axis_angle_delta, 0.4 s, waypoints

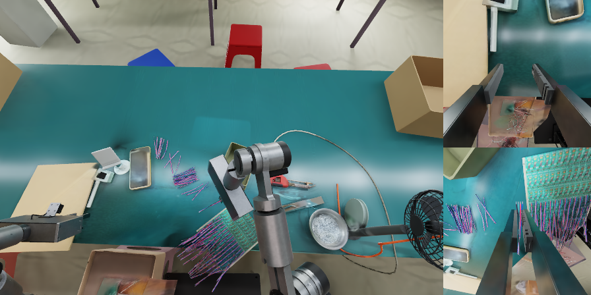R 450 -53 128, -4 13 -99, -89 -46 -2, 6. L 398 401 130, 30 0 -95, -2 -100 -1, 37. Camera 334 -58 767, 43 1 -90, 0 -100 -1

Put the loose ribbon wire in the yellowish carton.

right position: 13.8 -6.1 -0.3; rotation: 0.16 -0.87 0.47 22.2; gripper: 0.0
left position: 0.0 0.0 0.0; rotation: -0.36 -0.18 0.91 0.1; gripper: 3.6
